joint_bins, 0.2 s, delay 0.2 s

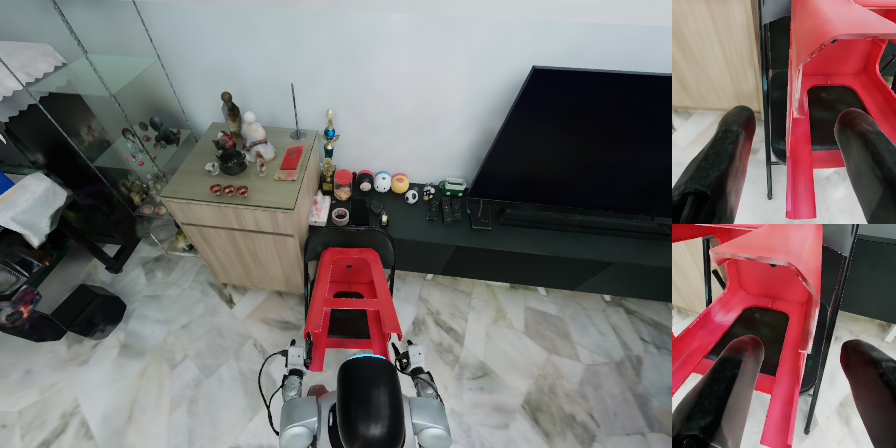R joints 27 -6 -5 -13 5 5 25, 233 -174 314, 89 24 -39, 25 -97 -3, 48. L joints 31 5 3 -23 -2 10 -13, 237 178 314, 92 -8 -39, -8 -100 1, 47. Camera -49 63 1351, 62 0 -78, 0 -100 1

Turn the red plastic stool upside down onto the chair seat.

128 128 128 128 128 128 128 150 128 129 128 128 127 128 128 149
